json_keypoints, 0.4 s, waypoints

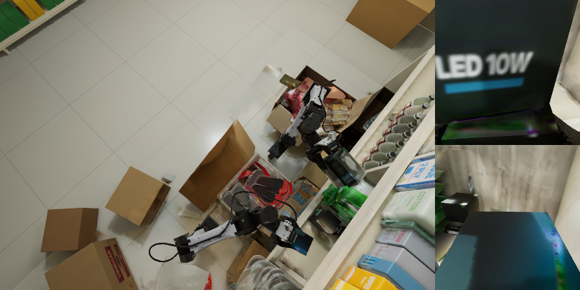R 280 -85 730, 97 20 -13, 20 -98 2, 65. L 189 235 768, 96 -25 -10, -24 -97 6, 60. Camera -10 -227 1640, -21 22 -95, 73 69 0
{"right": {"points": [163.6, -108.7, 745.9, 271.4, -43.0, 729.4, 288.8, -126.2, 730.7]}, "left": {"points": [73.5, 265.0, 780.1, 179.4, 196.3, 770.7, 199.0, 274.0, 765.9]}}

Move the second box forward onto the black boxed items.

{"right": {"points": [163.5, -108.7, 746.2, 272.0, -45.8, 729.7, 288.1, -124.0, 730.9]}, "left": {"points": [72.7, 279.0, 774.3, 175.7, 208.3, 759.5, 197.6, 279.9, 759.8]}}
